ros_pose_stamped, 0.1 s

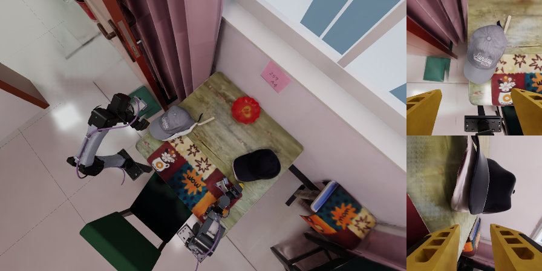R 421 -262 54, 95 -6 -30, 31 0 95, 37. L 269 356 316, 48 1 -87, 2 -100 0, 93. Camera 275 -113 1256, 16 18 -97, 73 -68 -1
right_pose: {position: {x: 0.4207, y: -0.2620, z: 0.0541}, orientation: {x: 0.584, y: 0.559, z: 0.401, w: 0.432}}
right_gripper: {position: 0.0371}
left_pose: {position: {x: 0.2685, y: 0.3563, z: 0.3163}, orientation: {x: -0.968, y: -0.011, z: -0.250, w: 0.000}}
left_gripper: {position: 0.0930}

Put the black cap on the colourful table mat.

right_pose: {position: {x: 0.4296, y: -0.2588, z: 0.0496}, orientation: {x: 0.576, y: 0.566, z: 0.407, w: 0.426}}
right_gripper: {position: 0.0368}
left_pose: {position: {x: 0.2685, y: 0.3563, z: 0.3164}, orientation: {x: -0.968, y: -0.011, z: -0.251, w: 0.000}}
